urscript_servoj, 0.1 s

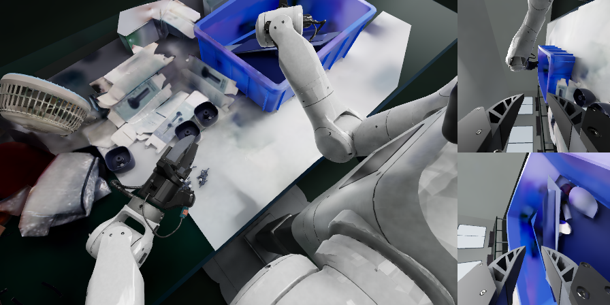R joints 110 92 -90 -100 46 -28 -81, 522 -361 265, 48 -70 -53, -53 25 -81, 28. L joints 117 -25 -87 -111 54 -43 27, 333 133 289, 37 -93 -1, 0 1 -100, 50. Camera 108 203 746, 31 -25 -92, -63 -78 0
servoj([1.9172, 1.6060, -1.5647, -1.7456, 0.8036, -0.4806, -1.4076]) # right
rq_move(176) # right
servoj([2.0417, -0.4286, -1.5143, -1.9449, 0.9377, -0.7537, 0.4713]) # left
rq_move(113) # left

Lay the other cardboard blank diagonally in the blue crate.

halt
